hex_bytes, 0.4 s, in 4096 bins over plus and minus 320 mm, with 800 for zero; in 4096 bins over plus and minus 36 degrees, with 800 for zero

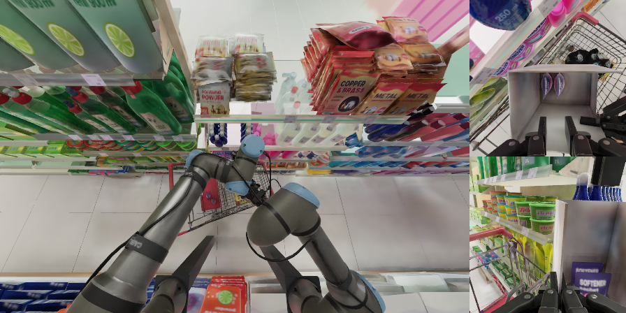R 25 806 127, -72 16 68, 68 -4 73, 3. L 24 687 203, -9 99 9, 73 13 -67, 24. Camera 1011, 0 94 34, 100 0 0

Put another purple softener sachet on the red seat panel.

800800800800800800FFF831855A3D8417F97E0B99
